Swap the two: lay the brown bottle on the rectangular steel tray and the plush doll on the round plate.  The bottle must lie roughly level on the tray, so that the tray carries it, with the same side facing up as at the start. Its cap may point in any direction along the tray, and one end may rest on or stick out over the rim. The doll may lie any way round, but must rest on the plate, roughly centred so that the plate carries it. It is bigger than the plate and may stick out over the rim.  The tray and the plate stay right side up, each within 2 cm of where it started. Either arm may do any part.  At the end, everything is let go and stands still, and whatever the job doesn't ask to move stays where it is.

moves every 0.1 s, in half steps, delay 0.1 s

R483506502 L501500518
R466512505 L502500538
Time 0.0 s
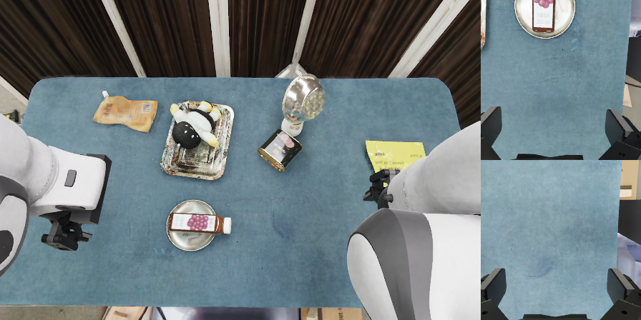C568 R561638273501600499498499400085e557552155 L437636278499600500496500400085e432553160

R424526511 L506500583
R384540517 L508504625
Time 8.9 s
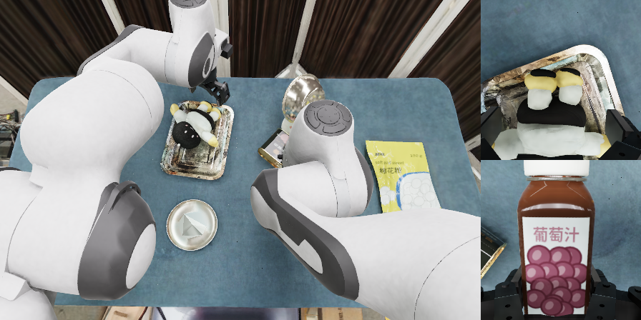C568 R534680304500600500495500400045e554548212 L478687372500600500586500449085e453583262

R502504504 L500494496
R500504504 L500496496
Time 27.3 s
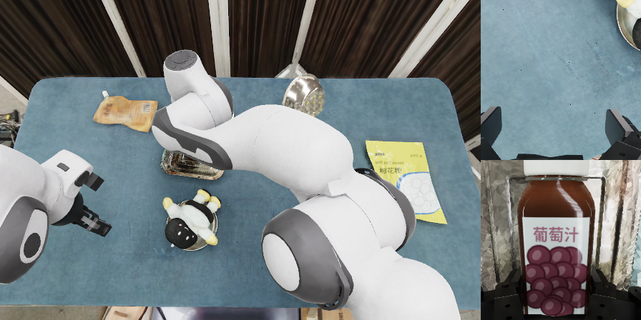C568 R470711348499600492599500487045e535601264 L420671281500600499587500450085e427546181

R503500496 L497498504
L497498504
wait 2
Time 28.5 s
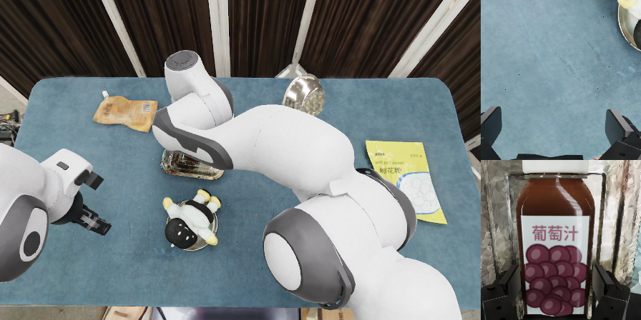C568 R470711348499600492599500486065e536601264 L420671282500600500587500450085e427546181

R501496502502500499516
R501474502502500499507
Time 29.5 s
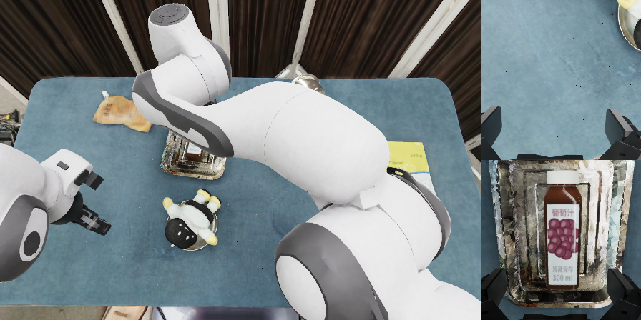C568 R469679350498600494599502486084e538587258 L420671282500600500587500450085e427546181

R509486488
R509504491
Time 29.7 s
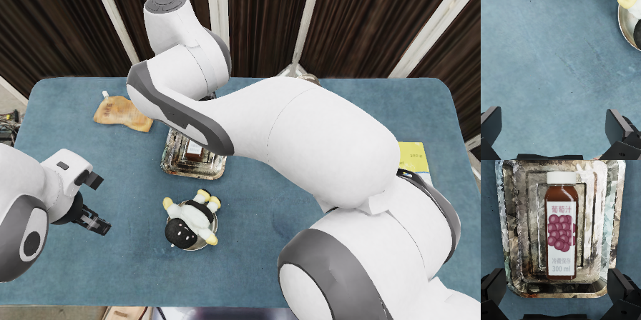C568 R469675349498600494599501486084e538585257 L420671282500600500587500450085e427546181

R507508492
R506504494
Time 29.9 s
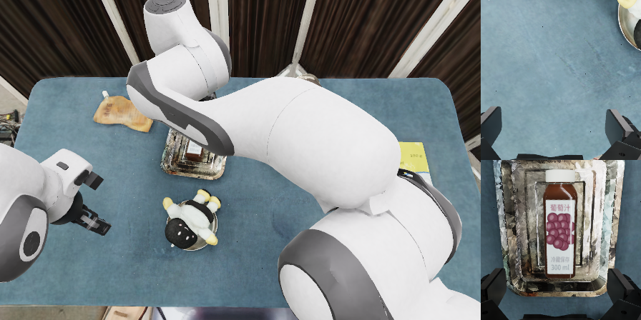C568 R469675349498600494599501486084e538584257 L420671282500600500587500450085e427546181

R505500497
R504500498
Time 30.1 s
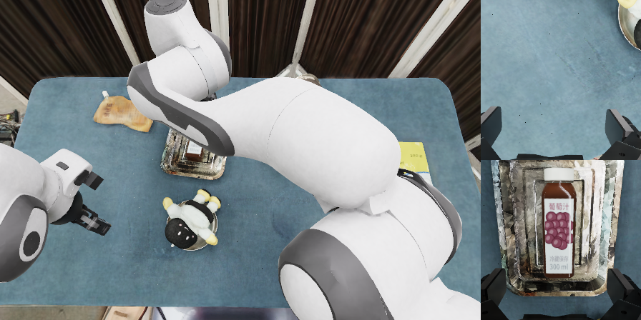C568 R470676348499600493599500486084e538584257 L420671282500600500587500450085e427546181

hold
hold
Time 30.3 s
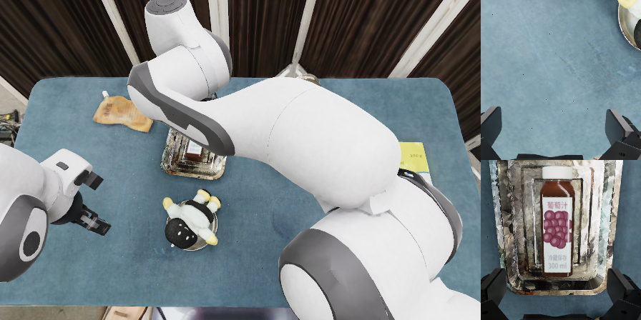C568 R470676348499600493599500486084e538584257 L420671282500600500587500450085e427546181

hold
hold
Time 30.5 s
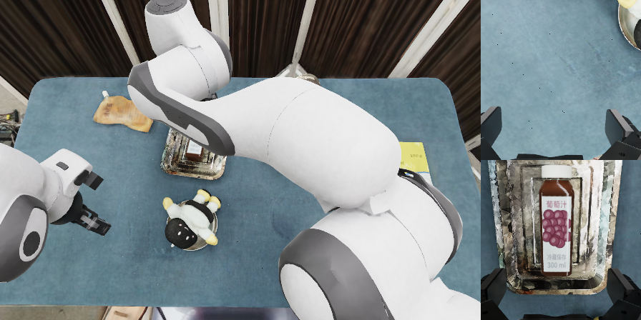C568 R470676348499600492599500486084e538584257 L420671282500600500587500450085e427546181

hold
hold
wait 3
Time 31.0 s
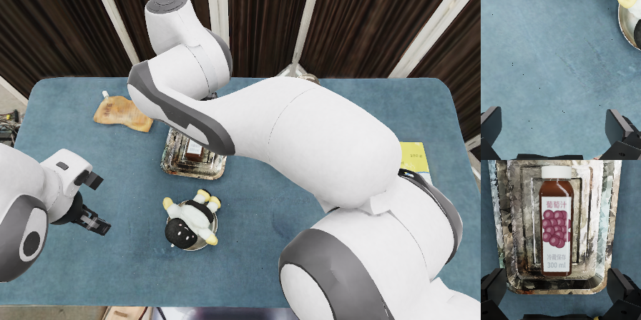C568 R470675348499600492599500486084e538584257 L420671282500600500587500450085e427546181

hold
hold
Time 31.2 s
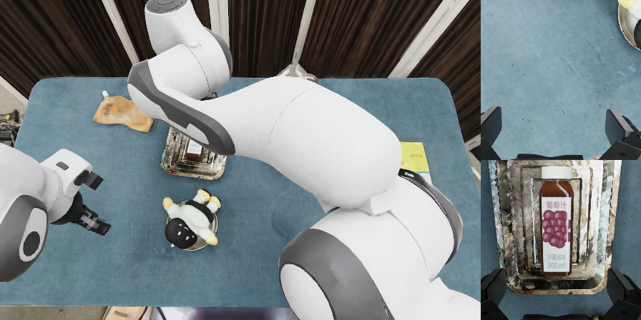C568 R470675348499600492599500486084e538584257 L420671282500600500587500450085e427546181

hold
hold
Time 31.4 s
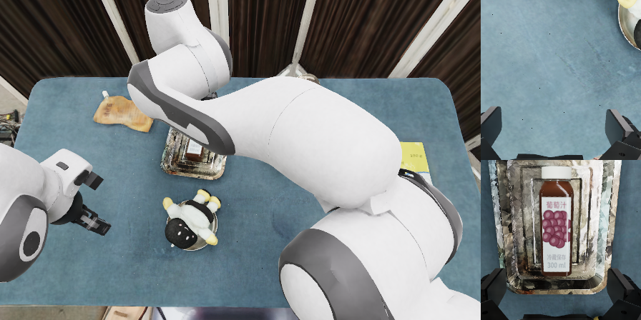C568 R470675348499600492599500486084e538584257 L420671282500600500587500450085e427546181

hold
hold
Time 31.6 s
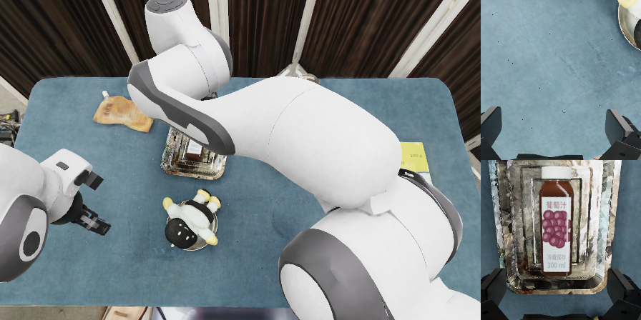C568 R470675348499600492599500486084e538584257 L420671282500600500587500450085e427546181

hold
hold
